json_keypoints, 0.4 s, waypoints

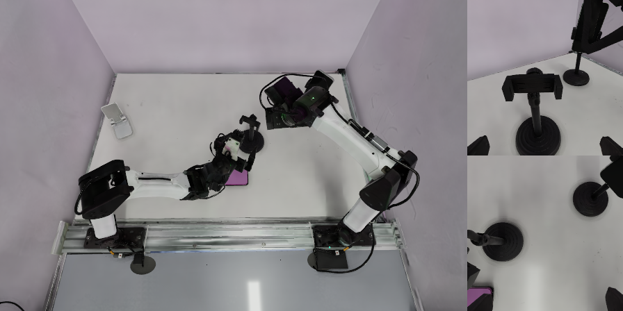R 333 -192 252, 51 -6 -86, 4 -99 9, 95. L 279 -49 195, 85 -50 -16, -51 -86 -5, 95. Camera -150 -24 948, 45 1 -89, -1 -100 -1
{"right": {"points": [272.4, -185.5, 354.9, 330.8, -135.4, 246.4, 335.5, -249.4, 256.8]}, "left": {"points": [176.2, 10.4, 215.0, 249.4, -98.3, 192.7, 307.7, 0.2, 197.9]}}

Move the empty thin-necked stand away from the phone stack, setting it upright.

{"right": {"points": [313.8, -215.5, 389.4, 416.0, -199.6, 305.6, 365.2, -302.8, 303.1]}, "left": {"points": [182.4, 10.1, 216.4, 259.9, -96.3, 197.8, 314.3, 4.8, 200.5]}}
